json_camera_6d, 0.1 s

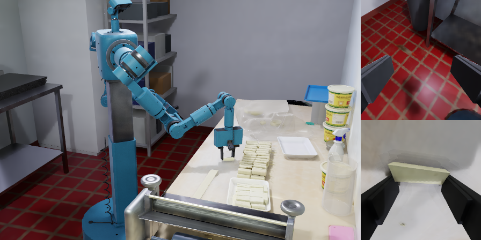R 244 189 1975, 1 94 35, -97 9 -22, 52. L -8 -23 2822, 67 56 48, 34 34 -88, 72. Base. Head -46 49. Camera 876, 0 -94 -34
{"right": {"position": [0.244, 0.189, 1.975], "rotation": [0.241, 0.335, -0.911, -0.971, 0.090, -0.224], "gripper": 0.052}, "left": {"position": [-0.008, -0.023, 2.822], "rotation": [0.656, -0.754, -0.031, 0.345, 0.336, -0.876], "gripper": 0.072}, "base": [0.000, 0.000, 0.000], "head": [-0.800, 0.850]}

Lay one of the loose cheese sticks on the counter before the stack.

{"right": {"position": [0.244, 0.192, 1.976], "rotation": [0.241, 0.335, -0.911, -0.970, 0.087, -0.225], "gripper": 0.050}, "left": {"position": [-0.008, -0.023, 2.822], "rotation": [0.657, -0.754, -0.030, 0.345, 0.335, -0.876], "gripper": 0.072}, "base": [0.000, 0.000, -0.001], "head": [-0.798, 0.849]}
